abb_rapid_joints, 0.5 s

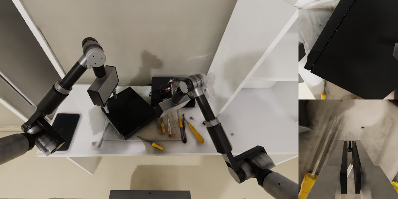R joints 132 -96 -114 -83 14 107 0, 572 -87 42, 25 13 -96, 48 -87 1, 4. L joints -131 -91 137 -101 -37 126 -138, 554 183 153, -1 -1 -100, 97 -26 0, 80. Torso joints 492. Base. Camera 146 -1 684, 63 1 -78, 1 -100 0
T_ROB_R: MoveAbsJ [132.2,-95.8,-114.0,-82.7,13.7,106.9,0.4], vmax, fine, tool0;
T_ROB_R: g_MoveTo 3.9;
T_ROB_L: MoveAbsJ [-131.2,-90.7,137.0,-101.1,-37.0,125.9,-138.3], vmax, fine, tool0;
T_ROB_L: g_MoveTo 80.4;
Set_torso [492.0];
Set_base [0.0,0.0,0.0];

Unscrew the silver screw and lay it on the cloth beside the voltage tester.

T_ROB_R: MoveAbsJ [131.9,-95.7,-114.2,-82.3,13.7,106.1,0.4], vmax, fine, tool0;
T_ROB_R: g_MoveTo 0.0;
T_ROB_L: MoveAbsJ [-131.3,-90.5,136.7,-101.3,-37.2,126.2,-138.3], vmax, fine, tool0;
T_ROB_L: g_MoveTo 81.4;
